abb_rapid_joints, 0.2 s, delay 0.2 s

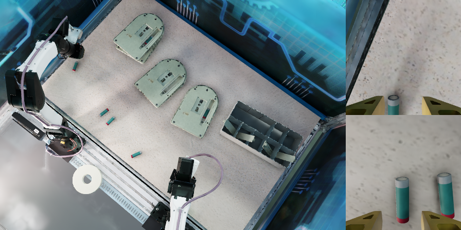R joints 27 63 36 -54 3 14, 167 -227 59, 17 4 -99, 24 -97 0, 26. L joints 32 98 67 -42 2 7, 313 492 73, 26 12 -96, 41 -91 -1, 26. Camera 138 -195 1281, 17 13 -98, 62 -79 0
T_ROB_R: MoveAbsJ [27.5,62.6,36.2,-54.3,2.8,13.8], vmax, fine, tool0;
T_ROB_R: g_MoveTo 26.0;
T_ROB_L: MoveAbsJ [31.9,98.4,66.5,-42.1,2.0,7.4], vmax, fine, tool0;
T_ROB_L: g_MoveTo 26.4;

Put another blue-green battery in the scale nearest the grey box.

T_ROB_R: MoveAbsJ [26.9,67.0,32.7,-46.5,2.8,13.1], vmax, fine, tool0;
T_ROB_R: g_MoveTo 27.0;
T_ROB_L: MoveAbsJ [34.1,94.3,60.0,-41.8,2.5,10.6], vmax, fine, tool0;
T_ROB_L: g_MoveTo 27.0;
